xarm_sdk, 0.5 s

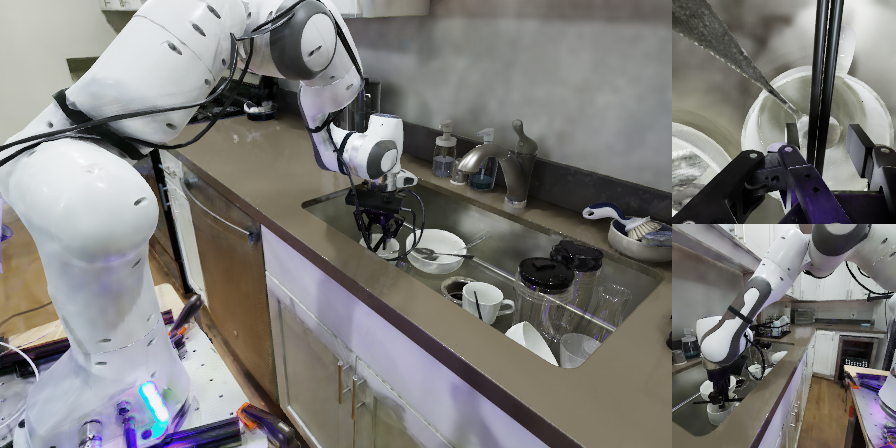R 639 176 -104, -3 1 -100, -48 87 2, 40. Camera -17 -506 467, 53 70 -48, 79 -61 -1
arm.set_servo_cartesian([638.9, 176.0, -104.3, 178.7, -1.3, -151.0])
arm.set_gripper_position(389)

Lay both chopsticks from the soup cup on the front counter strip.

arm.set_servo_cartesian([645.8, 174.7, -107.3, 179.9, -0.1, -150.9])
arm.set_gripper_position(0)
